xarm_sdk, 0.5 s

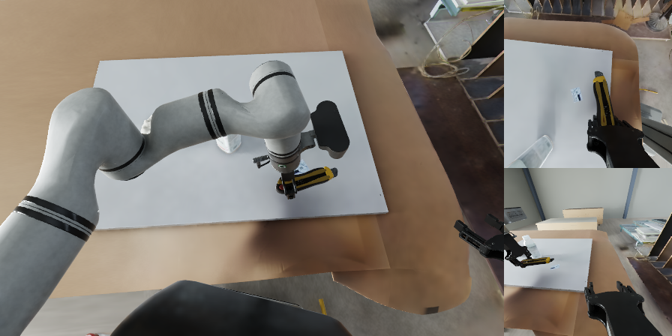R 335 -418 202, 76 33 -56, 38 -92 -2, 63. L 365 -32 150, 6 -16 -99, -94 -35 0, 43. Camera 132 7 721, 41 9 -91, 21 -98 0
right.set_servo_cartesian([334.9, -417.8, 202.1, -177.8, -55.8, 20.7])
right.set_gripper_position(850)
left.set_servo_cartesian([365.2, -31.9, 150.5, -179.7, -9.7, -69.5])
left.set_gripper_position(587)

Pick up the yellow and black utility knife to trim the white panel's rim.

left.set_servo_cartesian([365.4, -33.7, 151.2, -179.9, -9.8, -69.7])
left.set_gripper_position(0)
